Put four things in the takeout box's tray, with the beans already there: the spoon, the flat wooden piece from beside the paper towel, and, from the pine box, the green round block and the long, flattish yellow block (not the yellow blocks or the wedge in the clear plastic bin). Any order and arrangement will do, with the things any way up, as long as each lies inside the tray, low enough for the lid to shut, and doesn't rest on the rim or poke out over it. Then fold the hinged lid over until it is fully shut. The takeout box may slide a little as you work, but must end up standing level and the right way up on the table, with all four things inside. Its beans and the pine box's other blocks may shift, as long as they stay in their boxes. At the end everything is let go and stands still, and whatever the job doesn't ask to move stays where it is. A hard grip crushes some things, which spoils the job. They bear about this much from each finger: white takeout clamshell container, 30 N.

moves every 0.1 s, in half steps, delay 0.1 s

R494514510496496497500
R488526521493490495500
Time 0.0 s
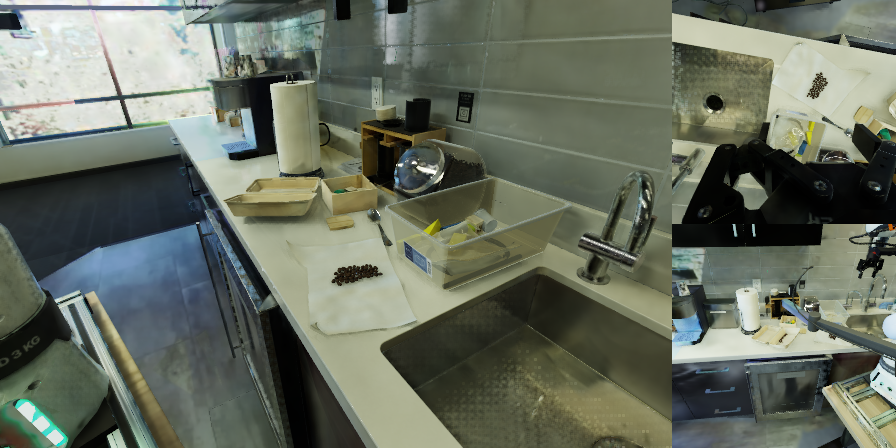C528 R511499364502600504439498579089e405427303

R481546538486484489500
R476562550481478485500
R478562549481478485500
R479566551480478483500
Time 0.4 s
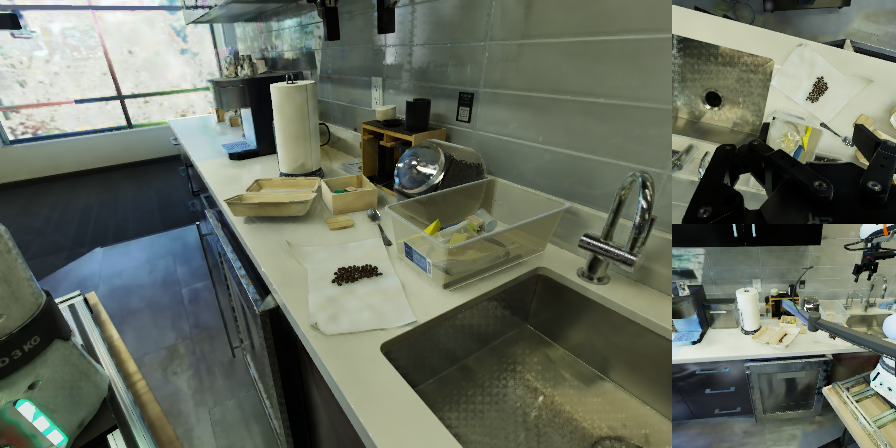C528 R508506370506600498432506573089e405427305

R481566552479478481500
R483566551479480481500
R481568556479478481500
R482568558479478481500
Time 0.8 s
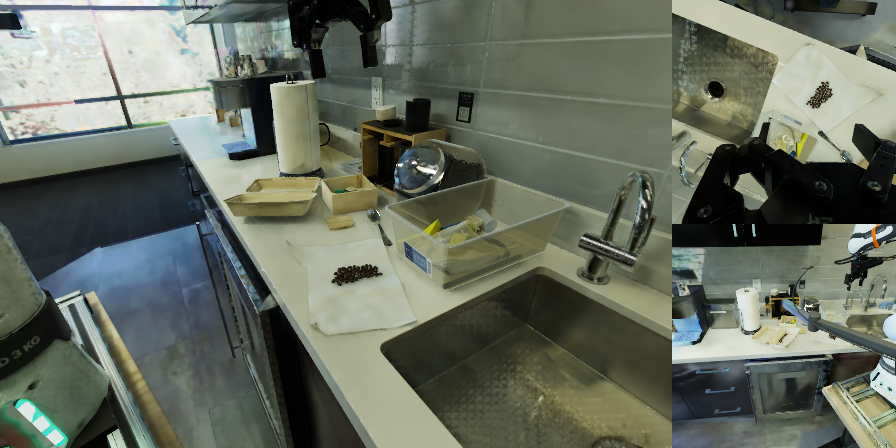C528 R504516378514598489424518563089e406427308

R486566556481478480500
R487568558481476480500
R487568560479476481500
R489566559479478481500
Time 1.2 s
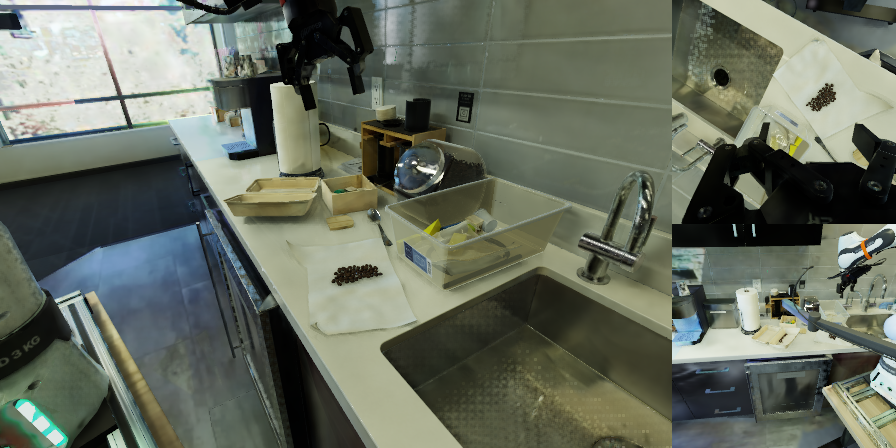C528 R500527387525595480419532549089e410427314

R491566563479476481500
R493568566481476480500
R496566563482476482500
R495568565482476482500
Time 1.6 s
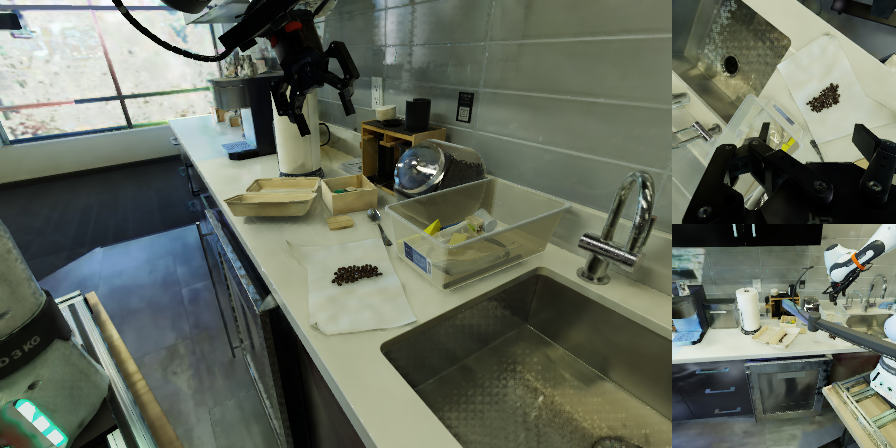C528 R497538395535590474416543534089e415427322

R499568570482476482500
R500562572483478484500
R504564579490478494500
R504566583497476504500
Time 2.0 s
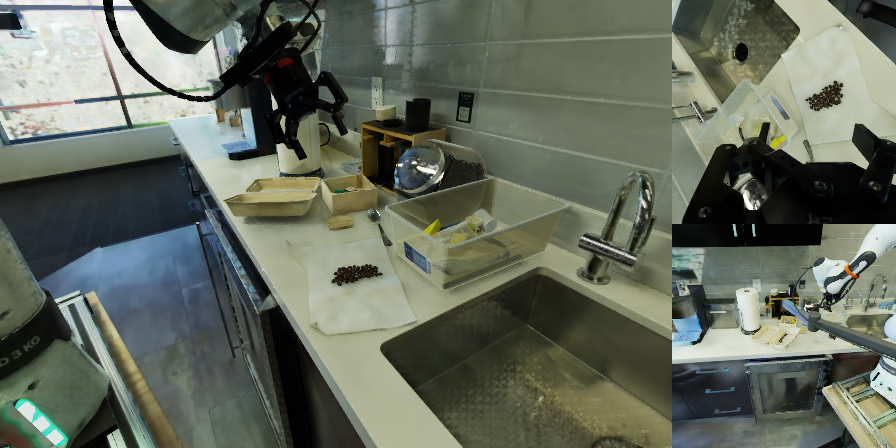C528 R495547402543585471416550520089e421429329

R506562580503478510500
R509564581505476515500
R510564582505472520500
R511562580505472520500
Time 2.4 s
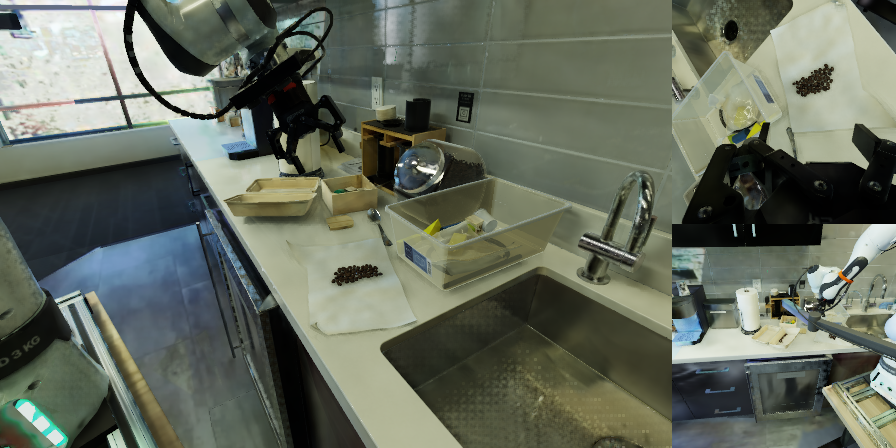C528 R494558413540589478410543511089e429432337

R512566579507472523500
R512568579508472525500
R512566577508474525500
R512568579507472528500
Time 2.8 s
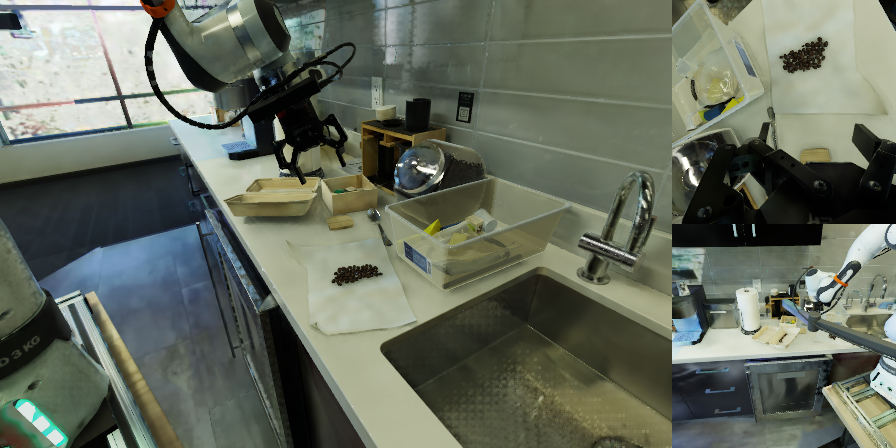C528 R494566421534593485406534501089e435436343

R512570583507472528500
R512566581509474527500
R512568586509474527500
R512570588510472529500
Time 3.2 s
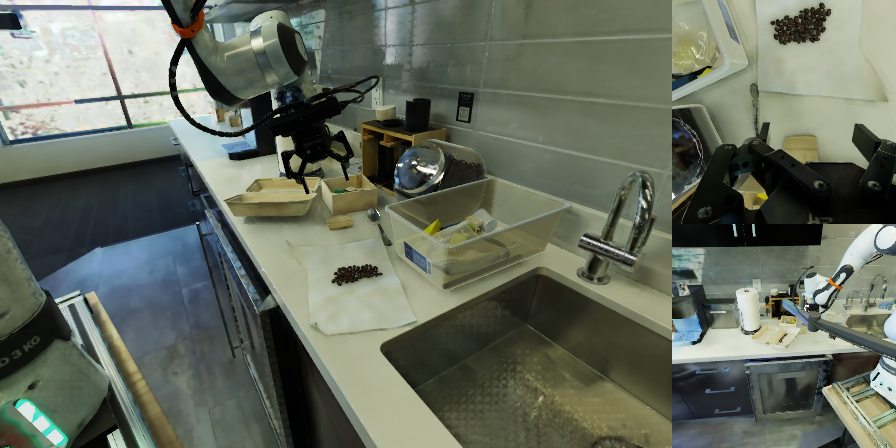C528 R495576430524597491403523490089e443442349

R514568587510474529500
R516566586511474526500
R518560581510476524500
R515554575511478521500
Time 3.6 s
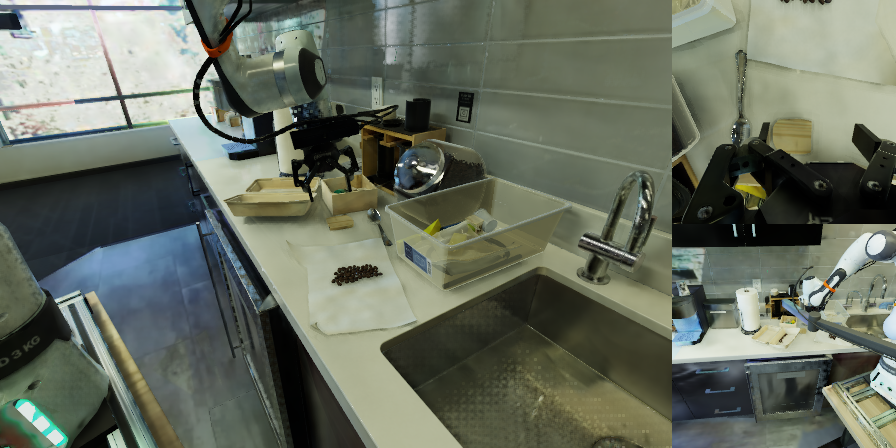C528 R496586439513599496403512478089e452450354

R513544567510482520500
R512532555508486516500
R511526548507488514500
R509520540506490513500
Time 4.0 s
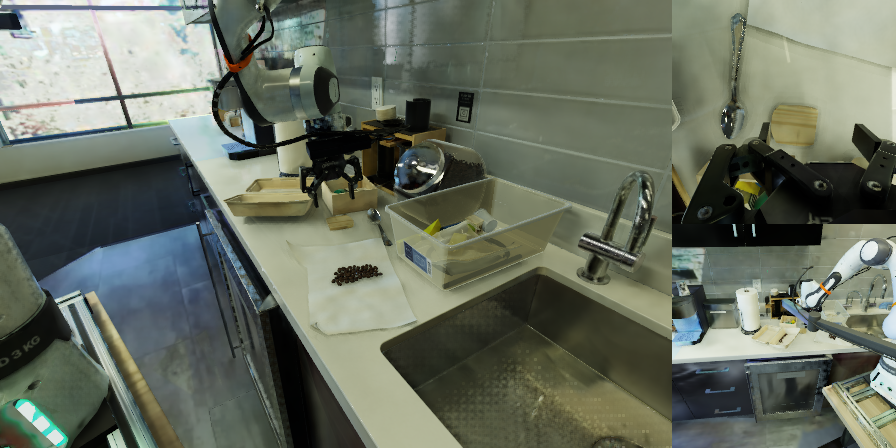C528 R497592445506600499404506471089e458457357

R507516537505490511500
R507514532504492509500
R506512530504492509500
R505512529503492510500
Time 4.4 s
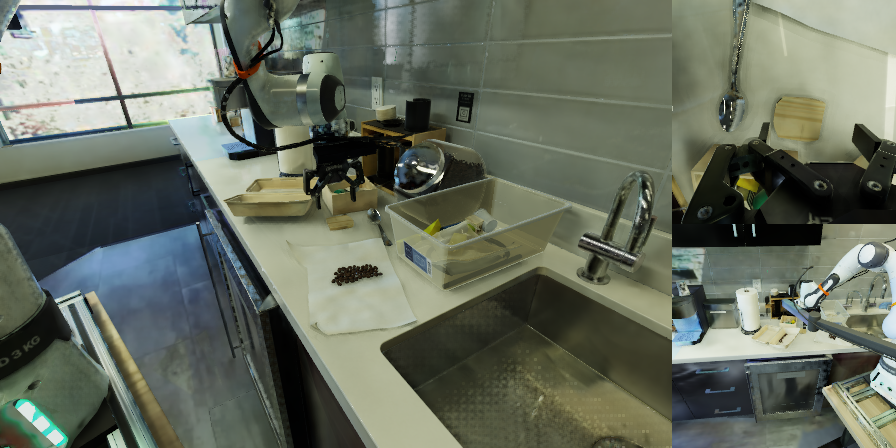C528 R498594449503600501405503468089e461461358

R504512527503492510500
R504508522502494508500
R504504516501496506500
R504500512501498506500
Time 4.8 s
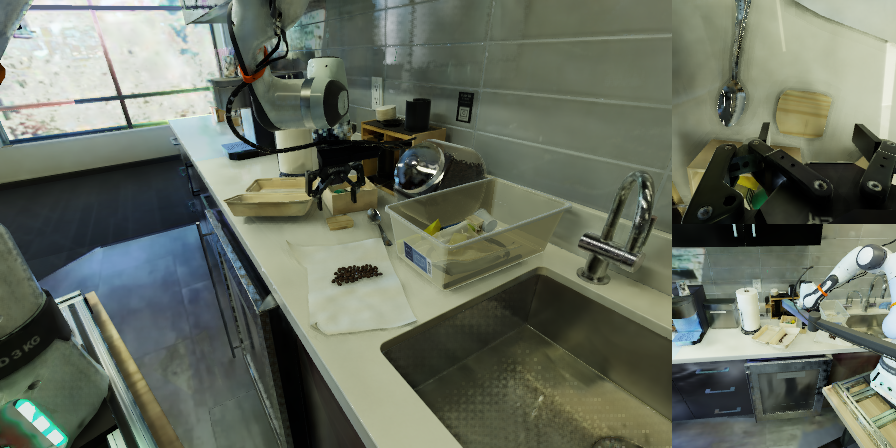C528 R498596451501600503406502466089e462463359

R502496508501498506500
R502496508
R502496508
R503496505
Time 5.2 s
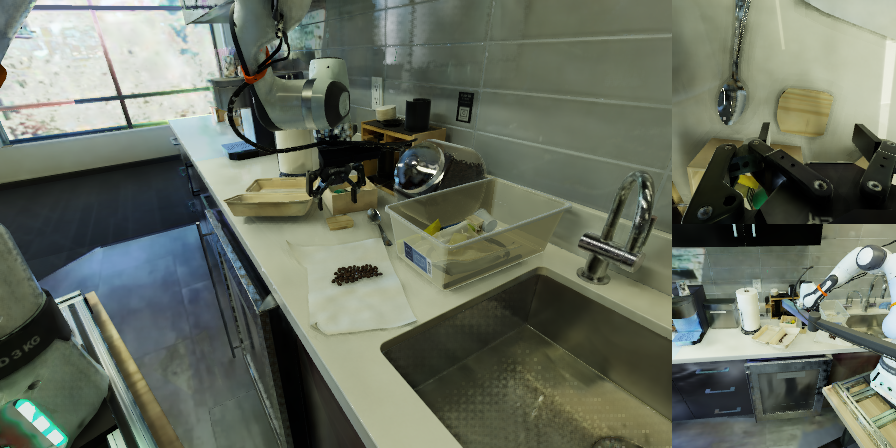C528 R498596452500600503406501466089e463464359

hold
hold
hold
hold
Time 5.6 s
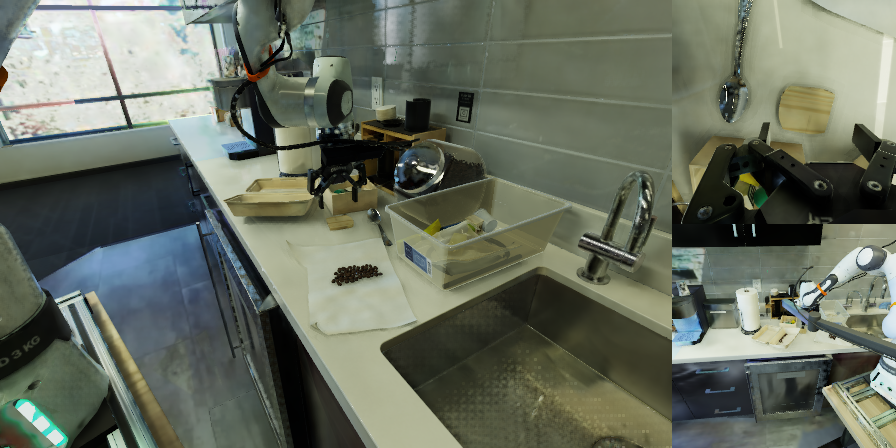C528 R499596452498600503406499465089e463465359

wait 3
R505514497
R511530495501502497500
R509546491
R508556489
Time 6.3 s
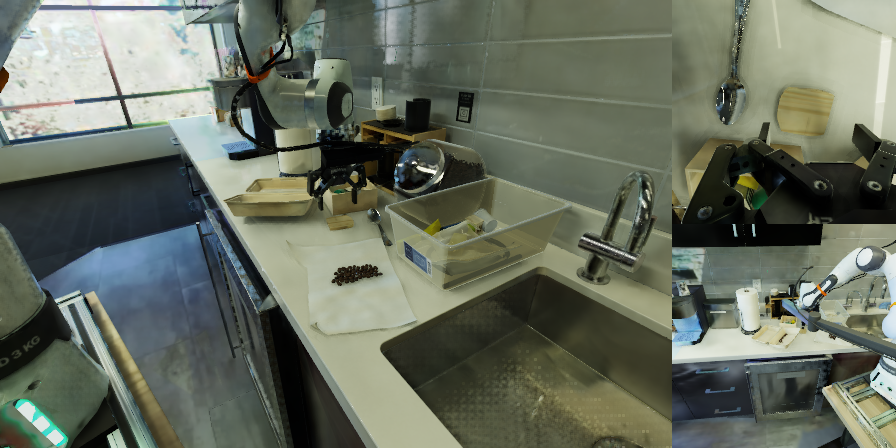C528 R498599451497600502406498466089e464466359

R509544496
R512530501504500494500
R512514505504500494500
R515504508503500492500
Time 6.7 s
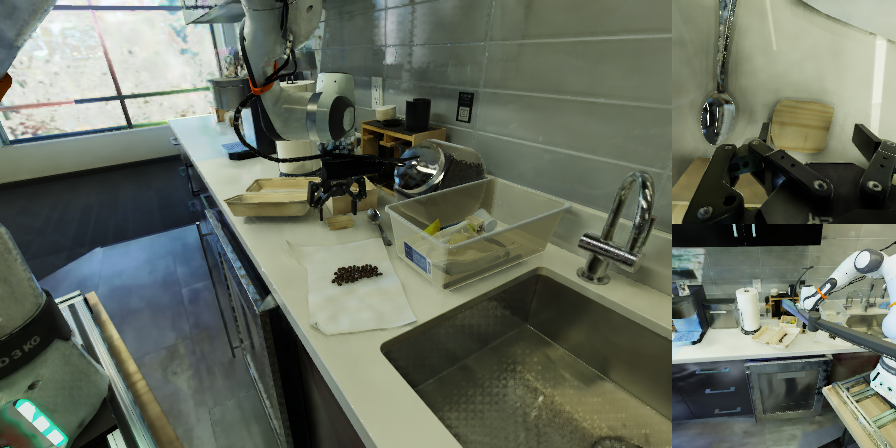C528 R497604449495600501406496466089e465468360

R515510508503500492500
R513518507503500492500
R510528506503498492500
R508534507504498494500
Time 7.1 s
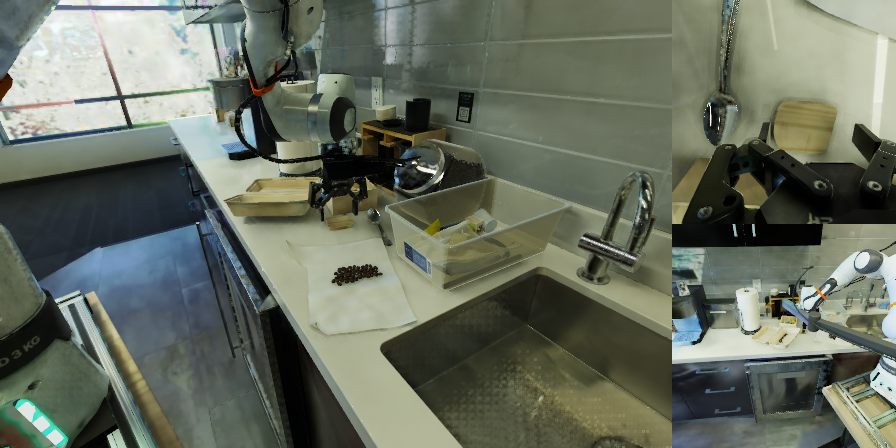C528 R498604450496600502406497466089e466469360

R508526507504500494500
R510518506504500494500
R510510506501500493460
R510504506501500493460
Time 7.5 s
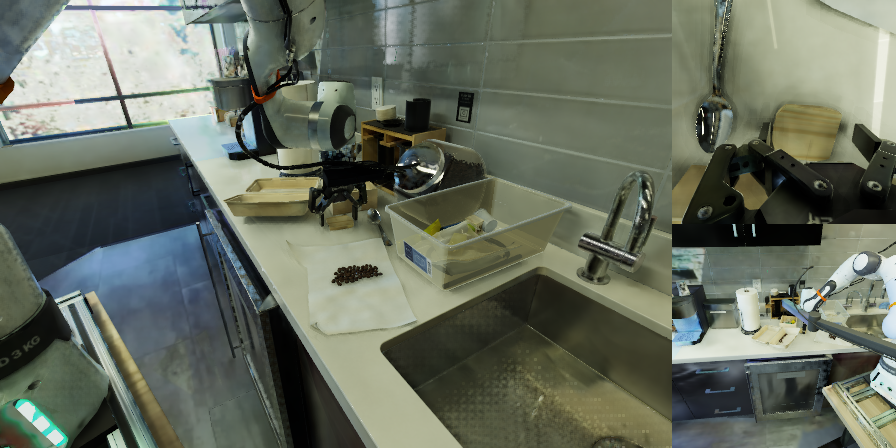C528 R498607450496600502406497466086e466471361

R510504506501500493460
R509504504501500493460
R508506503502500495460
R504506500500502496460
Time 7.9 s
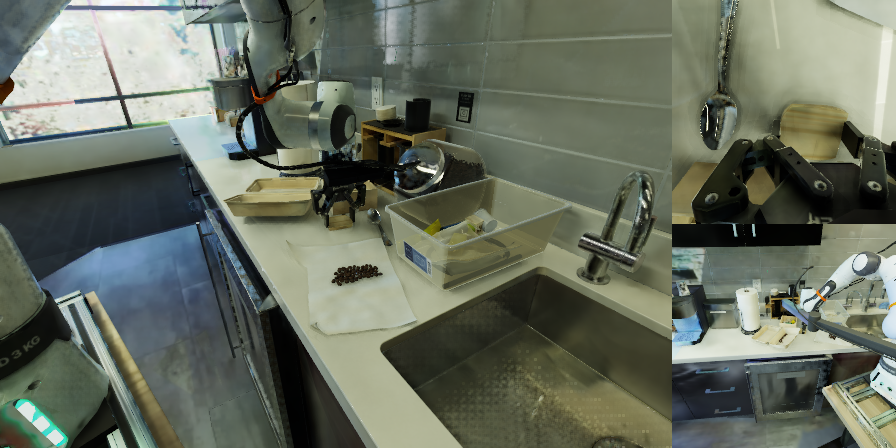C528 R499607451498600503406499465068e466471362

R502506499501502497460
R501506497
R500506496
R500506496
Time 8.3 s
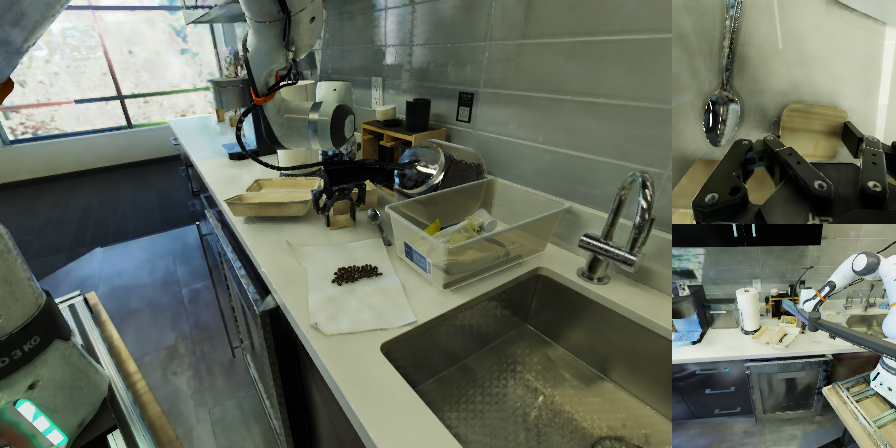C528 R499607451499600503406500465068e466471362

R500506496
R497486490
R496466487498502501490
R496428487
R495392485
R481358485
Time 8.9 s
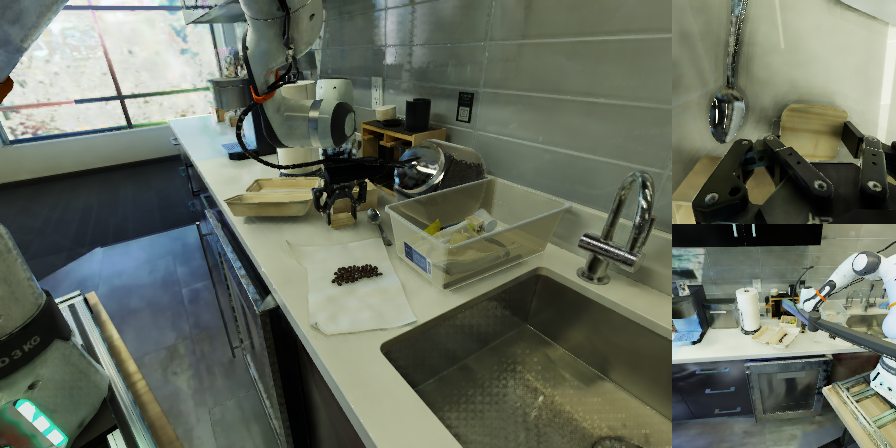C528 R501601453501600505406502465067e464467360

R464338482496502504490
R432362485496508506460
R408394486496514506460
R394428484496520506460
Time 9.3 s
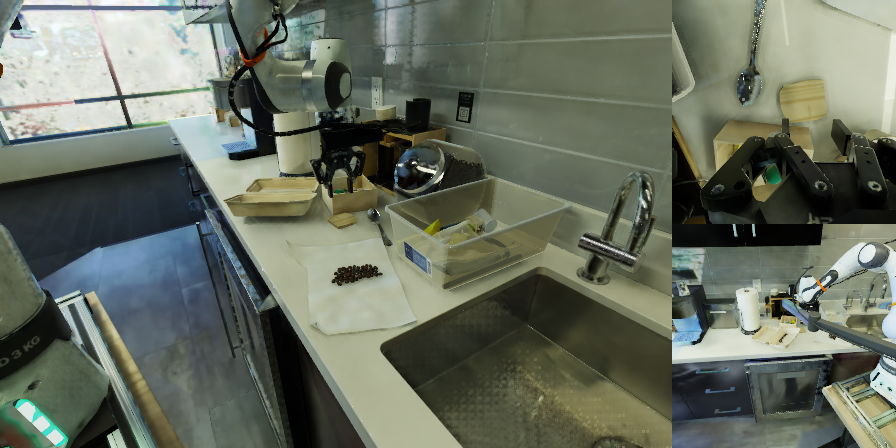C528 R496582456501600506405503469040e459459358

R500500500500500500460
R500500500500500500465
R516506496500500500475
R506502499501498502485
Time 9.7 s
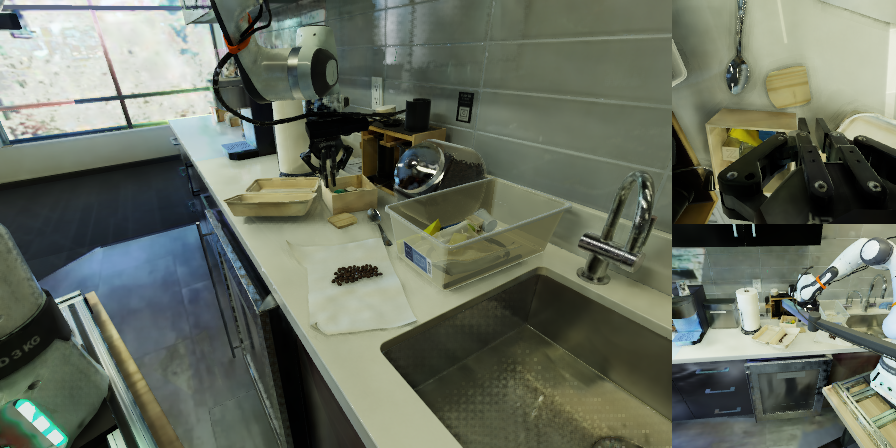C528 R495582456502600506404504471005e457456357

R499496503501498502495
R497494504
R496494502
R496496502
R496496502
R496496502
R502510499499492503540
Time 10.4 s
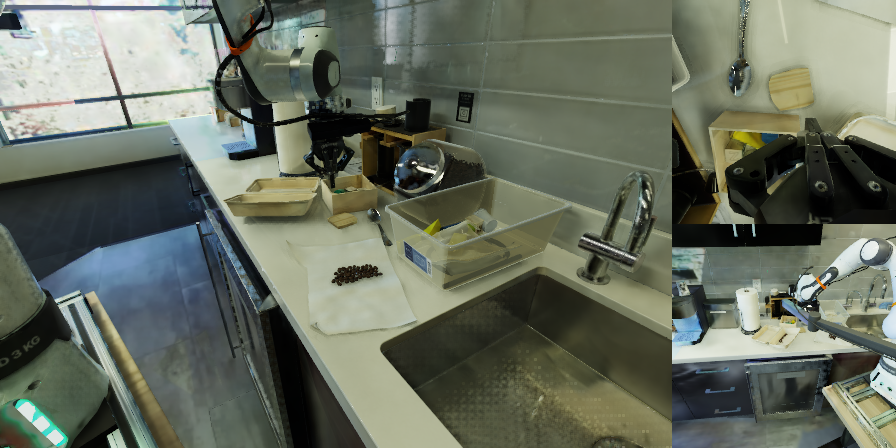C528 R495582457502600506404504471000e457457357

R509524496497486504540
R514536493497482504540
R521546489496480504540
R520538490497486504540
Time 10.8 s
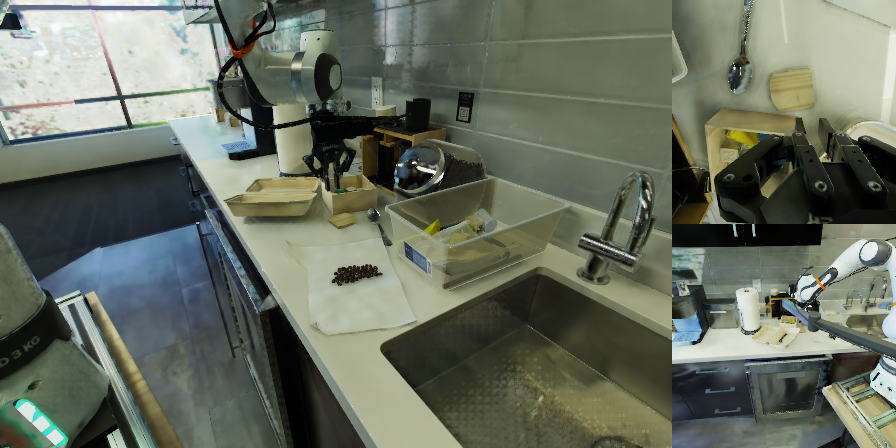C528 R496585456501600506407503464032e459458358

R522536491497486504540
R521532494496486502540
R521528494496486502538
R517522494496490500529
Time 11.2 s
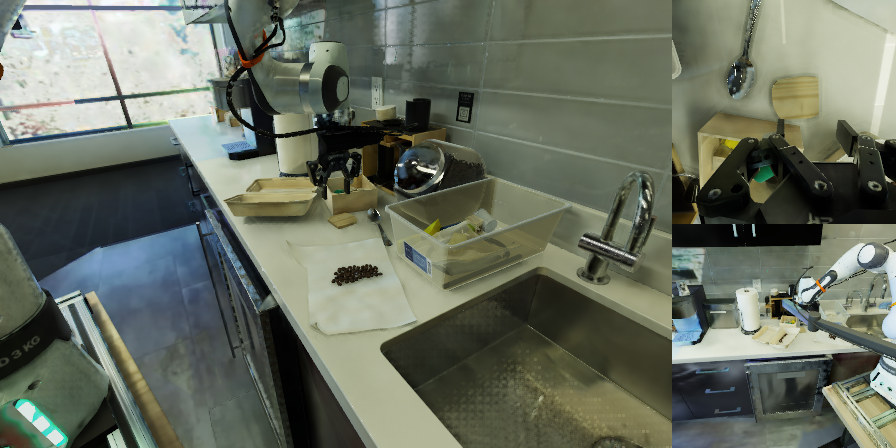C528 R498590456499600505410501457074e461462359

R516520492496492500519
R516518492496492500510
R515518490496490500500
R517520489496490500500
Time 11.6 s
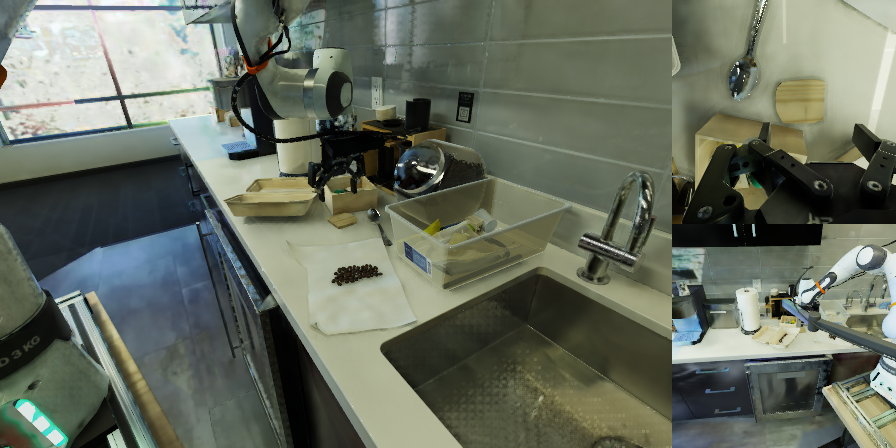C528 R499592456498600505412501453089e463464359

R516522487494490501500
R514516488494494501500
R513512489496496500500
R511506490
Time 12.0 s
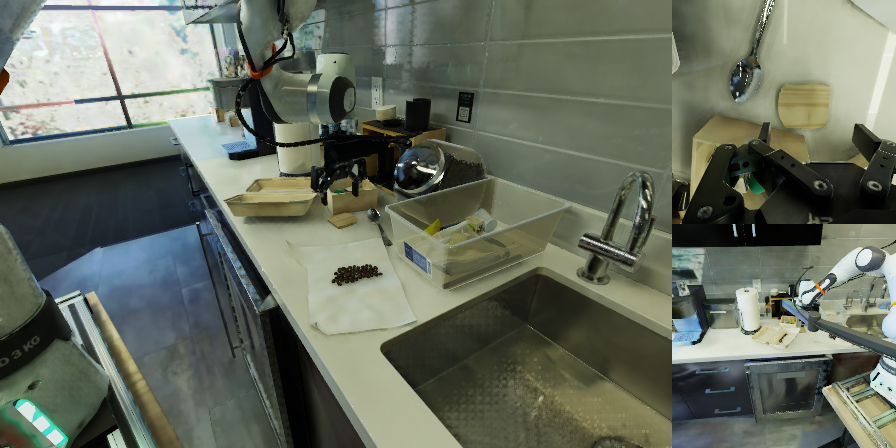C528 R500595455498600505413500451089e464466360

R508502489
R508502489
R508502489
R506502490
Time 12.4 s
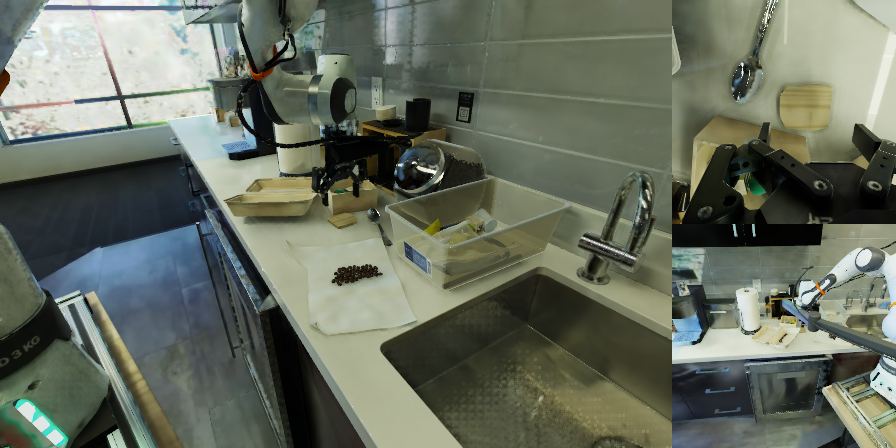C528 R501595455498600504413500450089e464466360

R504502494
hold
hold
hold
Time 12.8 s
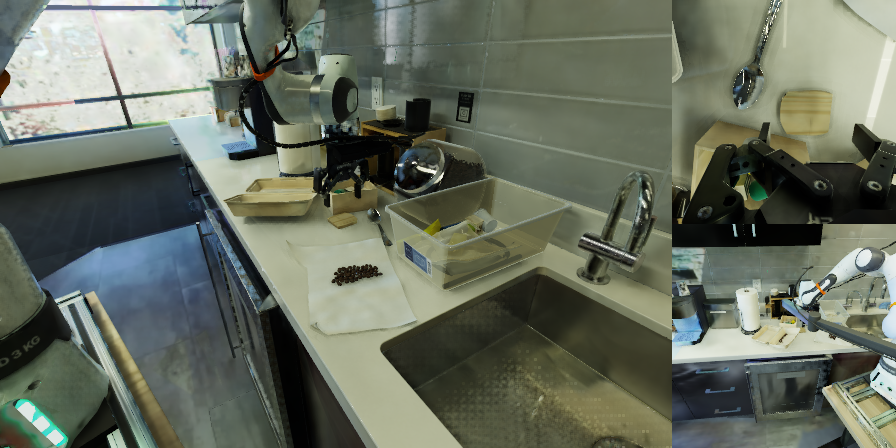C528 R502595454498600503413500450089e464466360

hold
hold
hold
hold
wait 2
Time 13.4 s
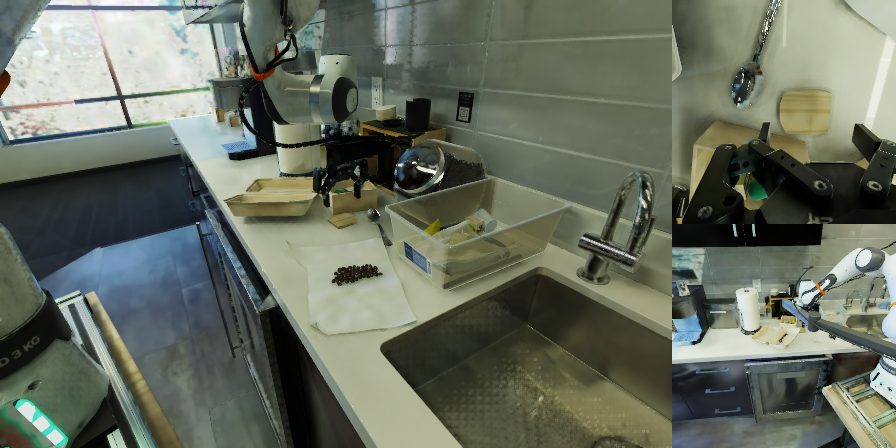C528 R501596454498600502413499450089e465467360

hold
R502518504
R504534509502502499500
R504534509
R503540505
R503538505
R503536505
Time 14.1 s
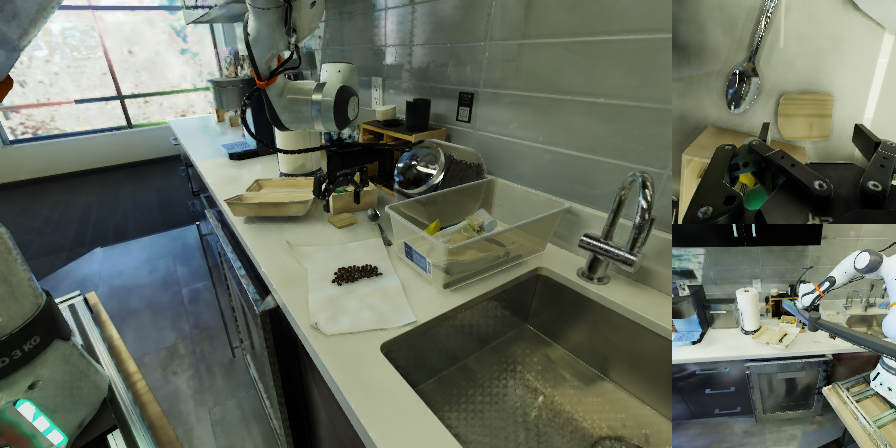C528 R501600454497600501414498450089e466470361

R505530506503504496500
R506520508503504496500
R509512509504504496500
R509506509504504494500
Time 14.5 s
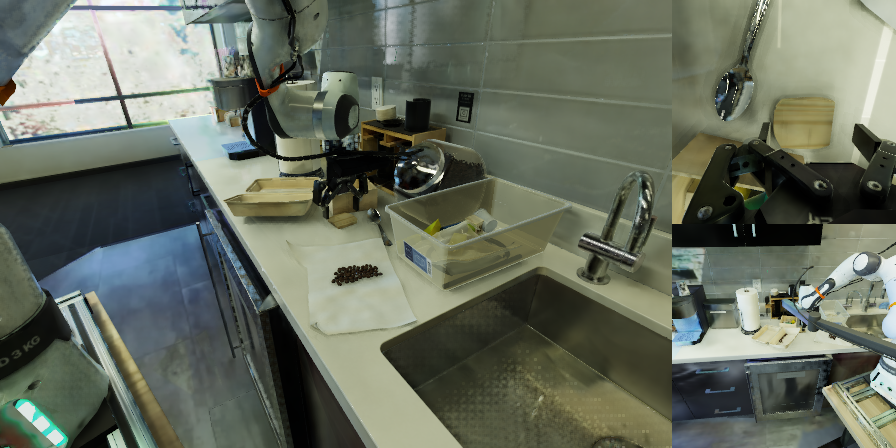C528 R500604453495600501414497450089e467472361

R509504509504504494500
R507510510504502494500
R507516510504504494500
R504518509502504495500
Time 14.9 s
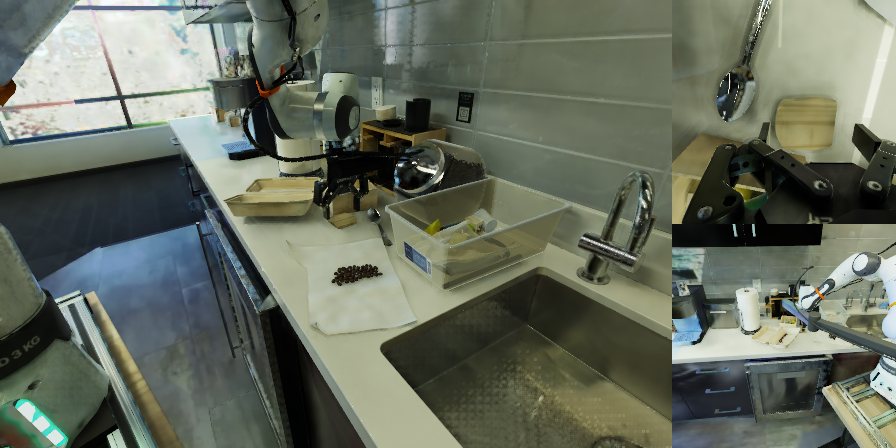C528 R501604454496600501414497450089e467473362

R504522507503504496500
R504522509503504496500
R506522508503504496500
R506516508503502496500
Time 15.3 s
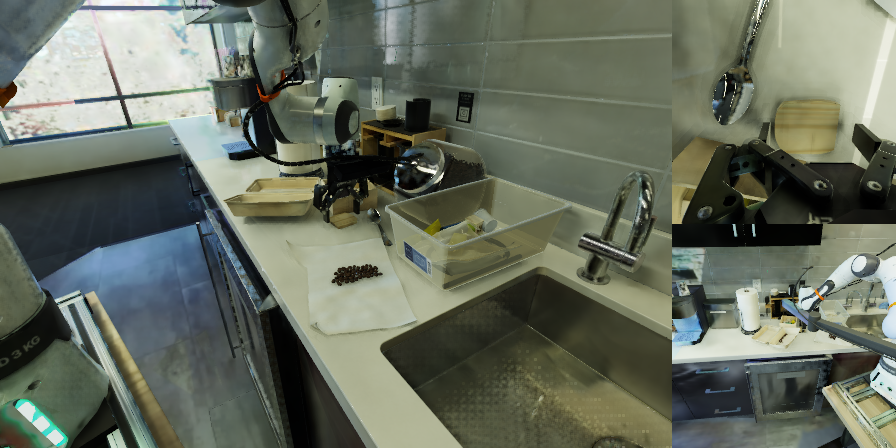C528 R500607454496600501414497450089e467474362

R506510508504502496500
R504506509504502494460
R504502507502502495460
R504502507502504495460
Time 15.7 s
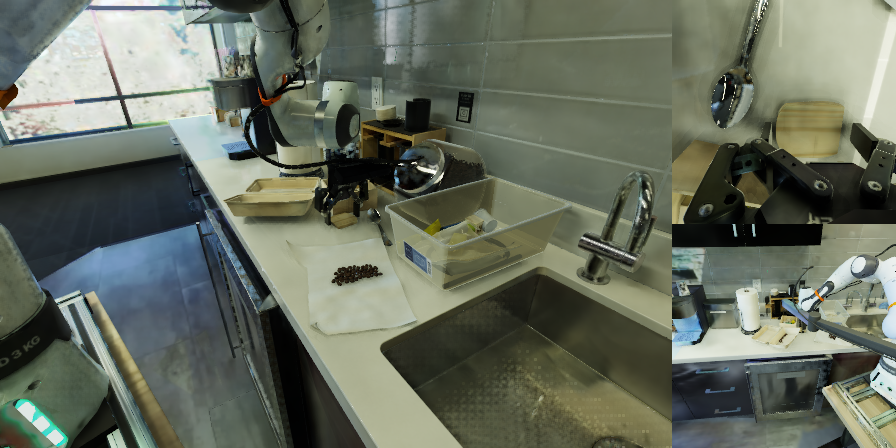C528 R501608454496600502414497449075e467475363

R503502505503504496460
R502502504503504496460
R500502500501502497460
R500504496499502498460
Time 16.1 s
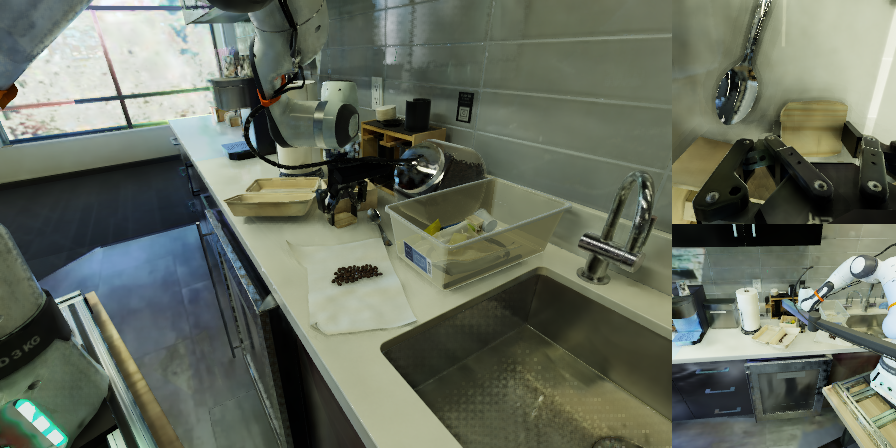C528 R501608455498600503413499450067e467475363

R500504496
R500504496
R499504494
R499504494
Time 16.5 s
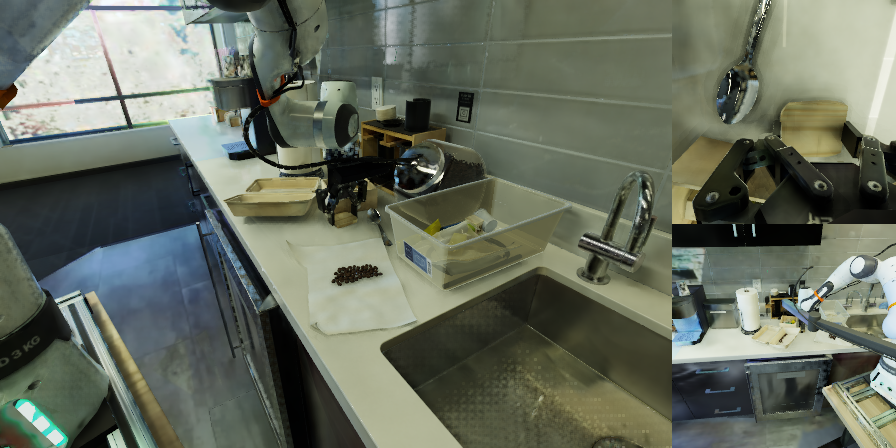C528 R501607455498600503413500451067e466474363

R499504494
R499504494
R499504494
R499504494
R499504494
R499504494
R499504494
R499504494
R497482495
R497462495500504500490
R496424493500506500490
R497388490501508502490
R480358492499512503490
R462340486498516505490
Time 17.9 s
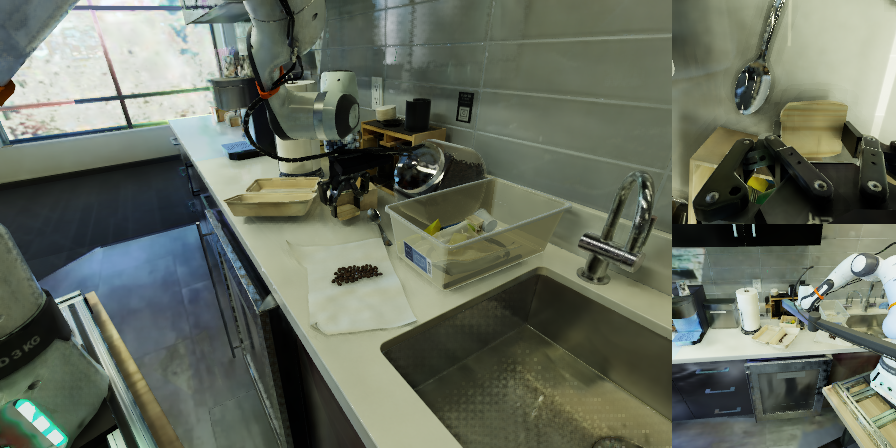C528 R504595459501600506411503455067e463468362

R428368485499520507490
R403404484497522508490
R390440481497524508490
R385474484496522509490
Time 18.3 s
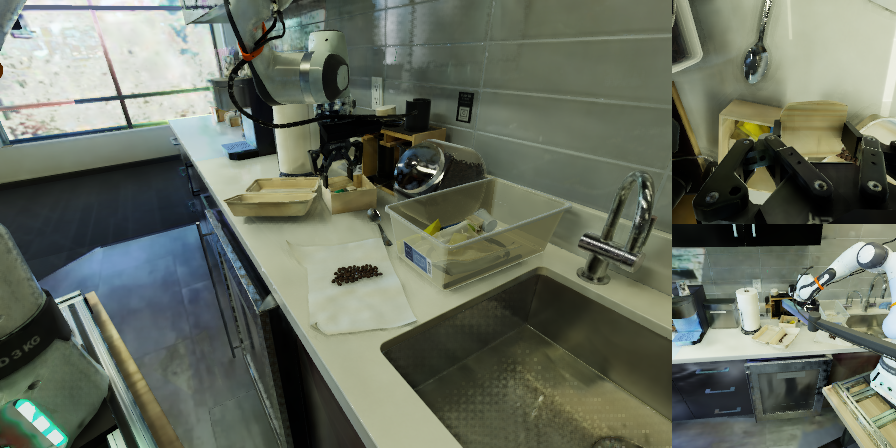C528 R496582461501600508407504463067e459460360

R386492490497522508490
R386502496499520507490
R418500492500514504490
R421502495500514504490
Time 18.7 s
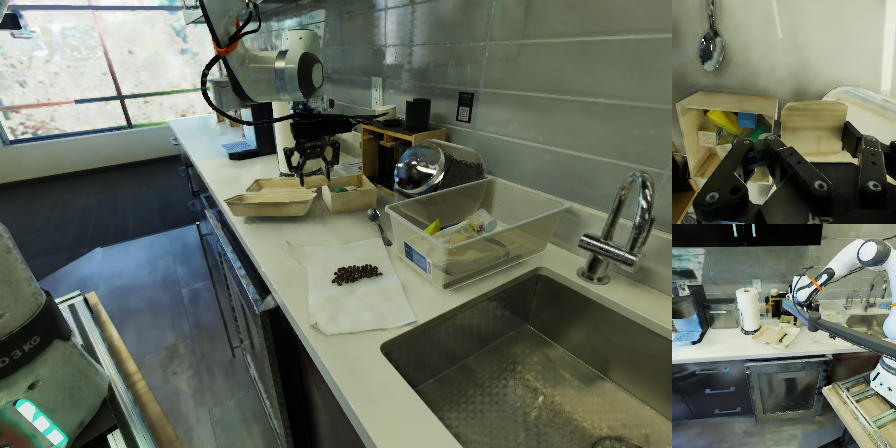C528 R480583463500600507404502472067e454457361

R422502496502516504490
R413504501501520502490
R432500494501514502490
R428500496501514502490
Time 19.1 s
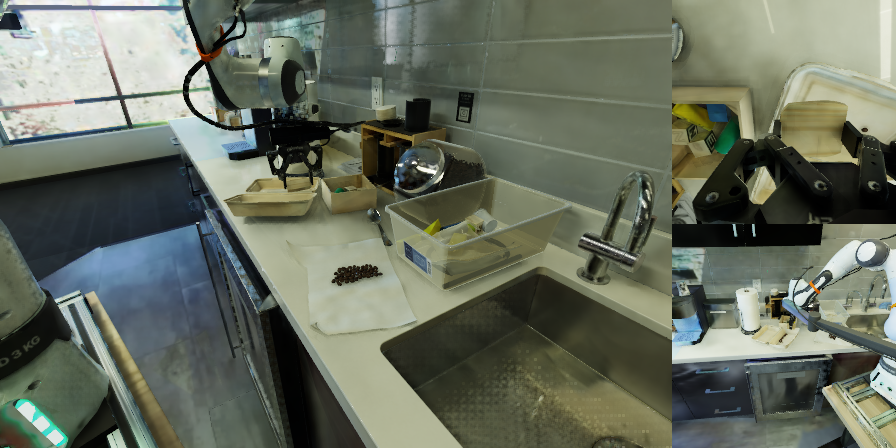C528 R469586466499600508402501479067e450457364

R427500496501516502490
R417504499500518500490
R435500495500514500490
R437500496500512500490
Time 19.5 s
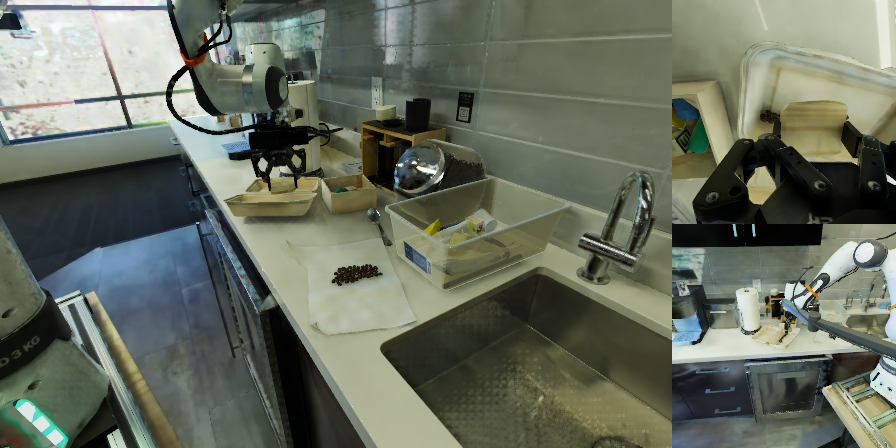C528 R458588469499600509401500486067e447457367

R446500496500512500490
R450500494500512500490
R452502493500512500490
R460500491500510500490
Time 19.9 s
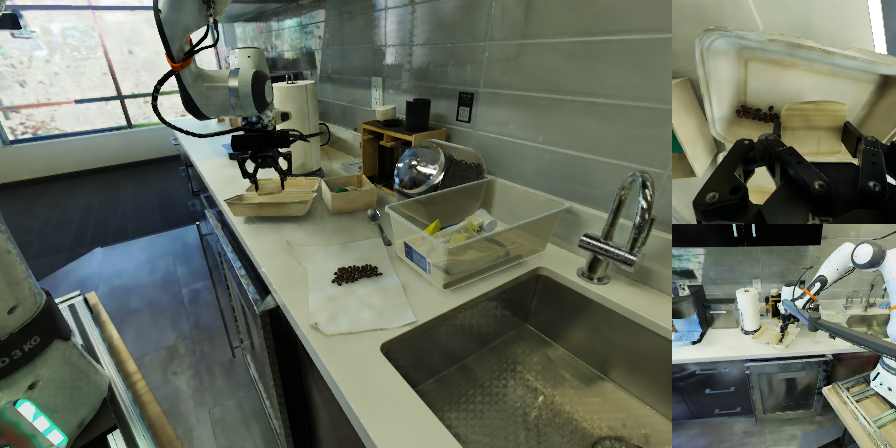C528 R449589471499600510400500492067e443457369

R469500491500508500490
R475500490
R479500490
R481500489500504500490
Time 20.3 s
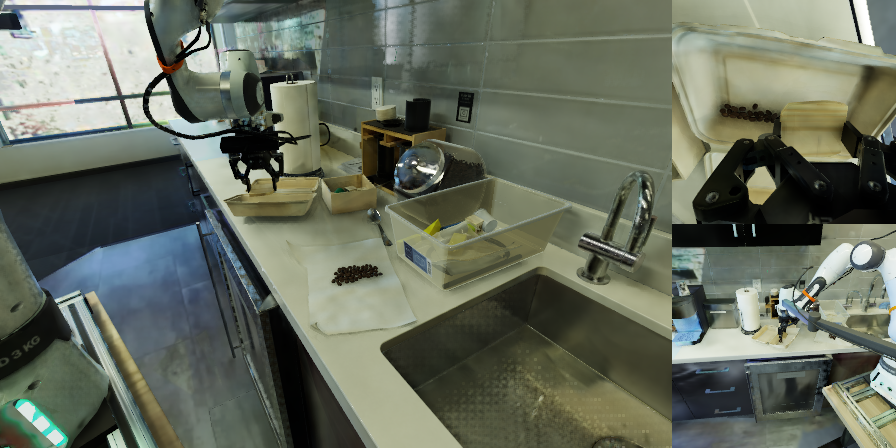C528 R446590472499600510400500495067e441457370

R479500490
R479502490500504500490
R481502489
R487502488
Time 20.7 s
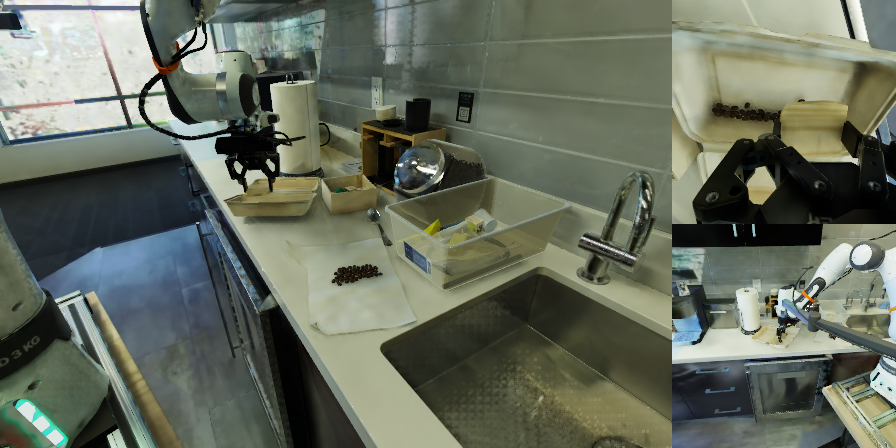C528 R443590473500599510400500497067e440457371

R494500487
R497500486
R499500485
R500498487
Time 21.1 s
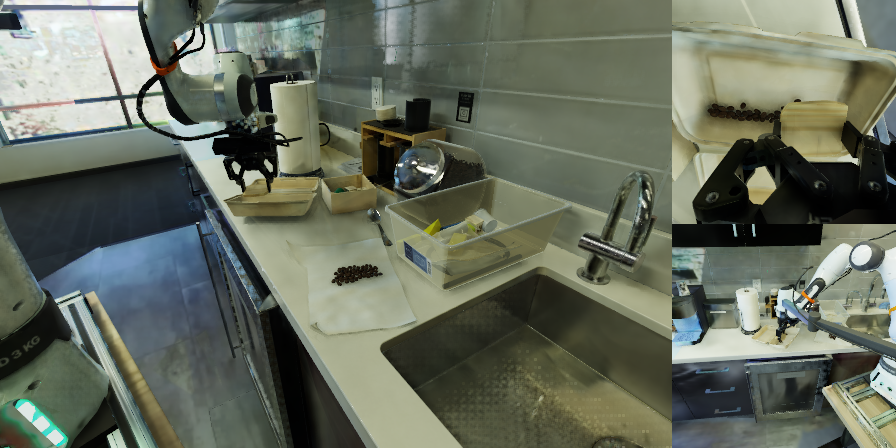C528 R442590472500599510400500497067e439457371

R499496489
R501494493
R502492495
R502492495
